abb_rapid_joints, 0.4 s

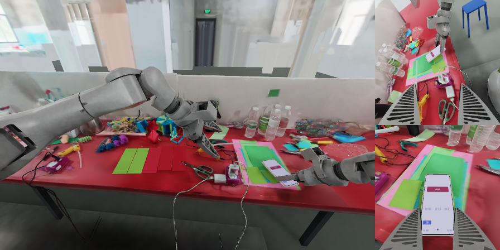R joints -66 -67 16 -107 62 -57 9, 538 -432 48, 60 15 -79, 25 -97 0, 78. L joints -19 47 61 -124 -21 44 -54, 514 -86 265, 23 -64 -73, -87 20 -45, 99. Base. Camera 43 26 612, 87 0 -49, 0 -100 -1
T_ROB_R: MoveAbsJ [-66.5,-67.4,16.3,-106.8,62.1,-56.6,8.7], vmax, fine, tool0;
T_ROB_R: g_MoveTo 77.7;
T_ROB_L: MoveAbsJ [-19.3,47.4,61.4,-123.5,-20.9,44.3,-53.9], vmax, fine, tool0;
T_ROB_L: g_MoveTo 99.4;
Set_base [0.0,0.0,0.0];

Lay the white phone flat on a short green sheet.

T_ROB_R: MoveAbsJ [-65.3,-67.2,13.0,-105.1,60.8,-54.4,9.2], vmax, fine, tool0;
T_ROB_R: g_MoveTo 37.0;
T_ROB_L: g_MoveTo 100.3;
